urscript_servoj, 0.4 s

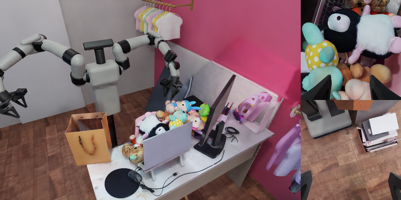R joints -70 139 -79 -100 34 -37 -84, 127 -489 409, 14 38 -91, 94 -35 0, 89. L joints -91 92 -78 -115 38 27 -67, 392 289 409, 15 -39 -91, -94 -35 0, 45. Torso joints 681. Base. Camera 1144 -240 1013, -73 39 -56, 47 88 0
servoj([-1.2132, 2.4192, -1.3743, -1.7375, 0.5897, -0.6433, -1.4708]) # right
rq_move(2) # right
servoj([-1.5913, 1.6125, -1.3603, -2.0100, 0.6560, 0.4632, -1.1693]) # left
rq_move(128) # left
set_torso([0.681])
set_base([0.000, 0.000, 0.0000])

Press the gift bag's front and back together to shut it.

servoj([-1.5984, 1.6049, -1.3610, -2.0258, 0.6639, 0.4884, -1.1526]) # left
rq_move(129) # left
set_base([0.000, 0.000, -0.0002])
